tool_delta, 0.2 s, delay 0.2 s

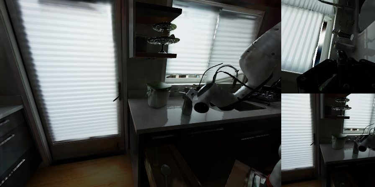R 494 224 806, 46 -1 89, 19 98 -8, 3. Camera 436, 1 29 96, 100 -2 0

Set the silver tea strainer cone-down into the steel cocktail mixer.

R496516503500500500497
